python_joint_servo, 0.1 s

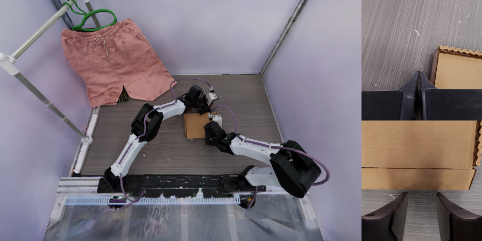R joints 39 76 28 -9 22 28, 238 -170 26, 63 4 -78, 7 -100 1, 35. L joints -42 146 112 -3 30 20, 426 -179 30, 19 -84 -51, -97 -22 0, 0. Camera -116 -7 855, 49 1 -87, -1 -100 -1
right.servo_j([0.682, 1.326, 0.486, -0.150, 0.379, 0.494])
right.gripper.move(0.035)
left.servo_j([-0.736, 2.550, 1.963, -0.044, 0.516, 0.342])
left.gripper.move(0.000)

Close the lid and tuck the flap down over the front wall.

right.servo_j([0.669, 1.353, 0.507, -0.140, 0.378, 0.486])
right.gripper.move(0.036)
